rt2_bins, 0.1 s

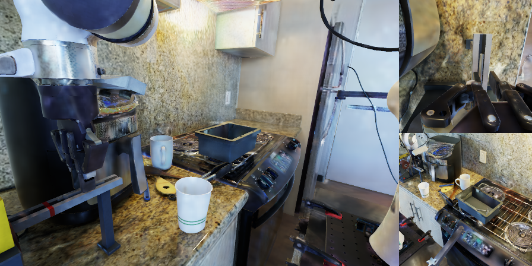R 536 390 145, -1 -1 -100, -100 0 1, 18. Camera 205 535 319, 53 -81 -25, -83 -55 3

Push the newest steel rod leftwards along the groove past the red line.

0 128 128 128 128 128 128 204
